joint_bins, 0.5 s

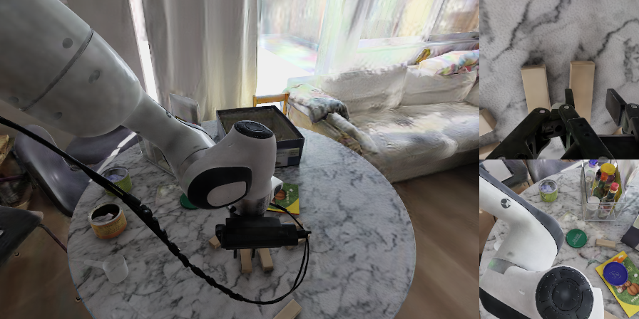R joints -31 37 5 -105 -2 141 -66, 569 -291 35, -3 1 -100, -63 78 3, 40. Camera 235 -503 592, 67 46 -58, 57 -82 1

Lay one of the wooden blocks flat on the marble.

128 132 128 130 128 130 129 115
